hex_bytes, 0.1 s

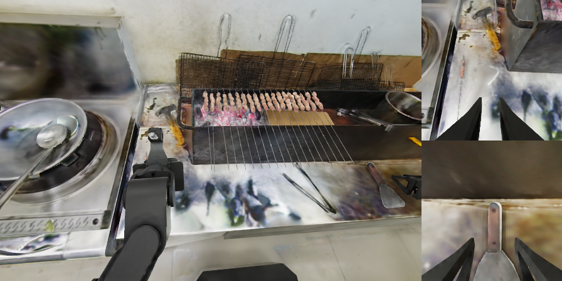R 790 577 247, -6 64 77, 100 0 8, 50. L -93 409 191, -8 74 67, 99 1 11, 21. Camera 667, 6 83 56, 100 -7 0

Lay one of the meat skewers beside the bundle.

8008008008008008007FF863888806800800800C77
